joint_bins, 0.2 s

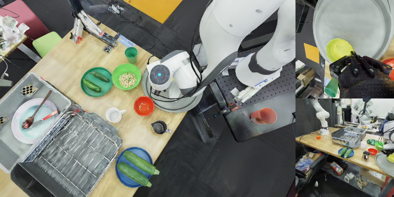R joints 1 31 -11 -135 -21 156 53, 445 -106 42, -18 -19 -96, 66 71 -27, 4. Camera 615 165 854, -9 -27 -96, -94 33 0

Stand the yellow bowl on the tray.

128 128 128 128 128 128 128 1
